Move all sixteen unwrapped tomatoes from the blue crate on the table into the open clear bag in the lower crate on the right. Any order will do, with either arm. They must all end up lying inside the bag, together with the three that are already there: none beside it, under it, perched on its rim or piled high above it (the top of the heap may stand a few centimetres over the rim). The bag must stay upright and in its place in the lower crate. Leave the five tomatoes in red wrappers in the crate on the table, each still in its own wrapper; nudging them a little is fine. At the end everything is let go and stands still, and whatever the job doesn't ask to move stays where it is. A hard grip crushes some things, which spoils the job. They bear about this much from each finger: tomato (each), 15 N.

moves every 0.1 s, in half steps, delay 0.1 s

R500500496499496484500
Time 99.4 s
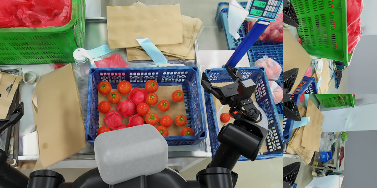C567 R569721373471525592595500530092e564750255 L375724342532526591594499467093e411750245

R500500492500492468500
R496500490496490462500
R495506488492488462500
R495502488492488462500e591462488
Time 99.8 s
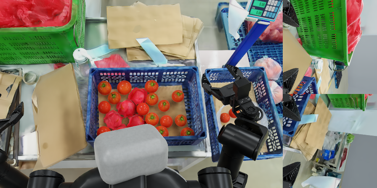C567 R569720371472535590591479536092e575746253 L375724342532526591594499467093e411750245

R497502488492488464500
R497502488490486463500
R499502488488486463500
R499500488486484465500
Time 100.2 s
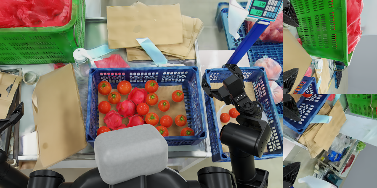C567 R569721369475548584579460546092e592736253 L375724342532526591594499467093e411750245

R497498488488484465500
R498498490488484465500
R497500488486482467500
R498498490484482467500
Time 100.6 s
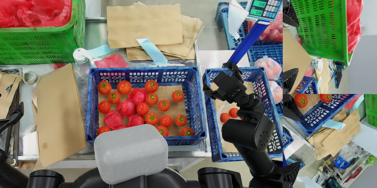C567 R568721366478562576561448560092e607722257 L375724342532526591594499467093e411750245

R500500490483482469500
R500500490483480469500e539422526
R502500490481480471500
R504498490481480471500
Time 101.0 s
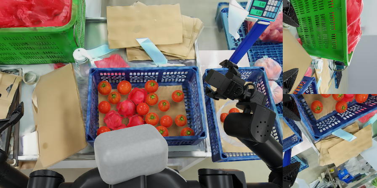C567 R567722363483575564540446574092e615705263 L375724342532526591594499467093e411750245

R502496490481480473500
R502498490481478473500
R502498492481478475500
R504496490481478477500
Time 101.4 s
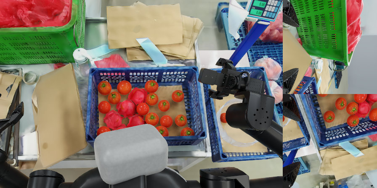C567 R567722361489586550517452586092e619692268 L375724342532526591594499467093e411750245

R504494492481478477500
R504496492479478477500
R498498494479476481500
R498496494479476483500
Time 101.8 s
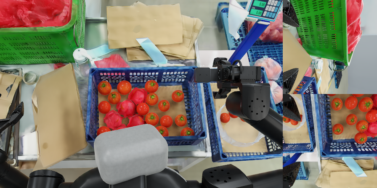C567 R567722358496594534494466594092e617687275 L375724342532526591594499467093e411750245

R500496494477478483500e488480537
R500496494477476483500e492452532
R500494492477476485500
R504492496486488491500
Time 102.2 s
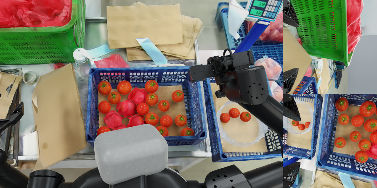C567 R567722355502599517474484595092e615683281 L375724342532526591594499467093e411750245

R504494502
hold
hold
hold
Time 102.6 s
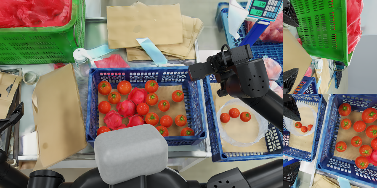C567 R567721355504599515473486595092e615680282 L375724342532526591594499467093e411750245

R490508504500500500489
R480516507500500500489
R463528512500490498490
R451536514500482496495e485496529
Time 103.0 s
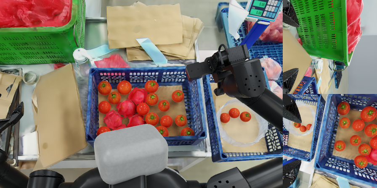C567 R563724357504599516471486595082e613681285 L375724342532526591594499467093e411750245

R447540515498478496500e482494531
R449536516498476496500
R447536517500474496500
R447538517500472494500
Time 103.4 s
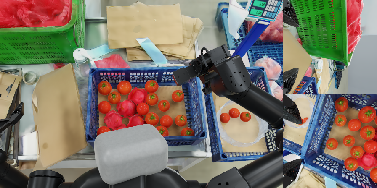C567 R552731360504599516454487588081e609681292 L375724342532526591594499467093e411750245

R445540517498470494500
R445540517498470494500e474494533
R447540517500468494500e474488533
R451536518500468494500
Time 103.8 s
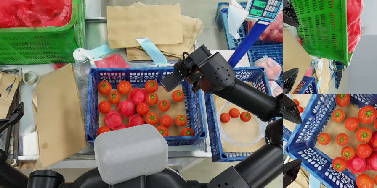C567 R541739364504598517435490575081e604683299 L375724342532526591594499467093e411750245

R449538518500468494500
R447540517500468494500
R447542515498468494500
R449542518498470494500e460498536
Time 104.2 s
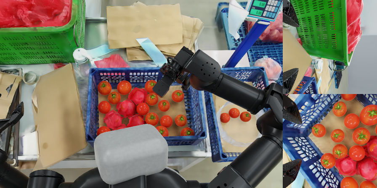C567 R530747367504598518418493557081e597683305 L375724342532526591594499467093e411750245

R451542520500470494500e458496536
R453540518500472492500
R453542520500474494500
R453542518500476496500
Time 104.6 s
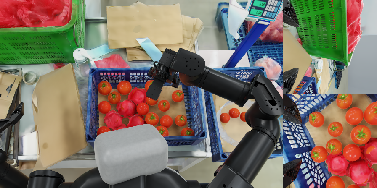C567 R519755371504598519408496538081e589684312 L375724342532526591594499467093e411750245

R473528511498486496500
R480528507498490496500
R479528511500492498500
R478530509500492498500
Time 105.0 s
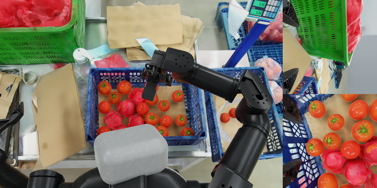C567 R514761373504598519405498530081e582685315 L375724342532526591594499467093e411750245

R484524505500494498500
R490522504
R494520504
R496518504
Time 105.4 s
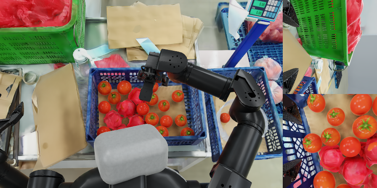C567 R511765374505598519404499527081e579687317 L375724342532526591594499467093e411750245

R496516502
R496516502
R496518502
R498514502
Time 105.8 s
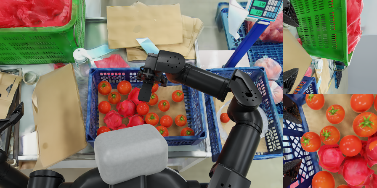C567 R510767375504598519404499527081e578688317 L375724342532526591594499467093e411750245

R500508502
hold
hold
hold
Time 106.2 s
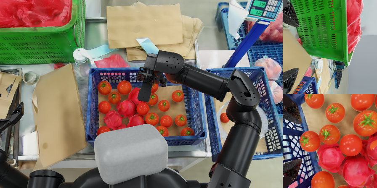C567 R510768375505598519404499527081e577689317 L375724342532526591594499467093e411750245

hold
R500518500
R500534502
R502542502
R504540504
R504536504
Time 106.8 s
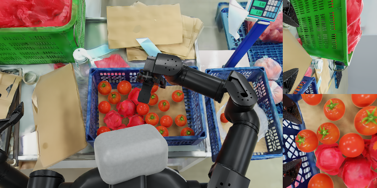C567 R510775376504598519404499527081e576691317 L375724342532526591594499467093e411750245

R502530502
R502518502
R502516502500500500495
R502516504500500500495
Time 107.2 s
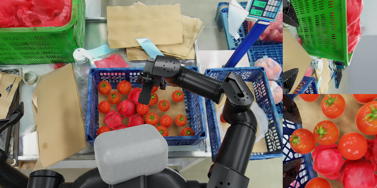C567 R510779377504598519404499527081e575693317 L375724342532526591594499467093e411750245

R500516500500500500495
R500512502500500500494
R500514502500500500494
R502512502500500500494
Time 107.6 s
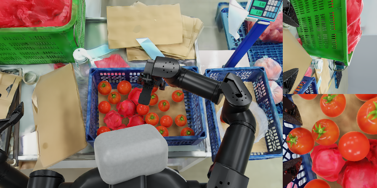C567 R510782377504598519404499527074e574694317 L375724342532526591594499467093e411750245

R502510500500500500494
R502508502500500500494
R500506502500500500494
R500502500500500500494
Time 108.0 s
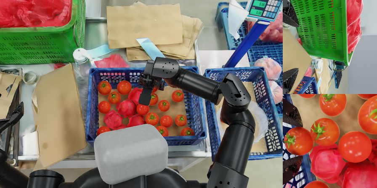C567 R511784377504598519404499527067e574694317 L375724342532526591594499467093e411750245

hold
hold
R500484498
R498468496500500500507
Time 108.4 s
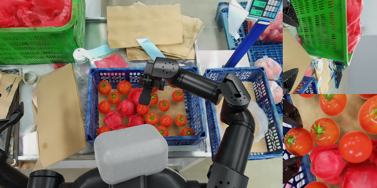C567 R511784377505598519404499527067e574694317 L375724342532526591594499467093e411750245

R498444498
R498428500
R520414497502502502500
R538406494500504502500
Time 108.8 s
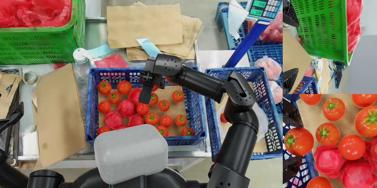C567 R512772375505598518404500527067e579689316 L375724342532526591594499467093e411750245

R562406493500508504500
R571408491502510506500
R579422490502512506500
R573432488500510506500
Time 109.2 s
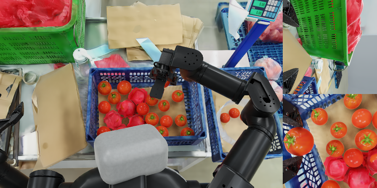C567 R526755372503598517406497534067e590683310 L375724342532526591594499467093e411750245

R569446485500510504500
R563454487500510504500
R559464485500508504500
R563466485500508504500
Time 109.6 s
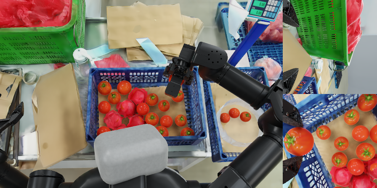C567 R539747369501599516408495540067e601679302 L375724342532526591594499467093e411750245

R565472483500508502500
R565474483500510502500
R563480479500510504500
R565484481500510504500
